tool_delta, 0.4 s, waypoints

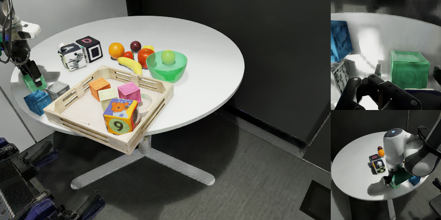R -484 445 654, -1 100 -1, -77 0 64, 84. Camera 475, -1 67 74, 100 2 0

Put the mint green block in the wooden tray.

R499501503500499501460
